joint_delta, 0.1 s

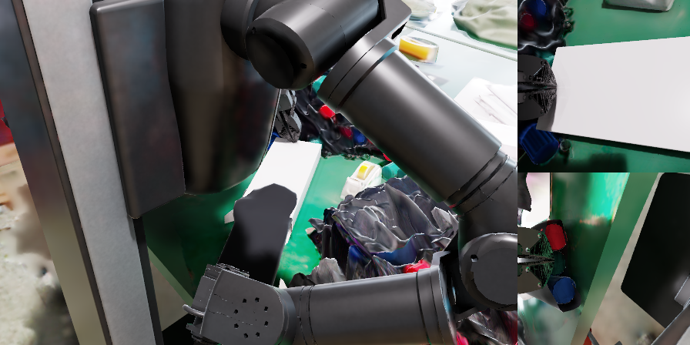R joints -22 -59 136 -123 152 24 68, -7 -104 35, 52 44 -73, -49 85 17, 0. L joints -41 57 -67 -108 -47 -1 -57, 447 178 53, 34 -17 -93, -47 82 -32, 0. Camera -402 -561 716, 57 59 -57, 72 -70 0

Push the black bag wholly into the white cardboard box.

R502497503502502501500500 L502499498504503496500500
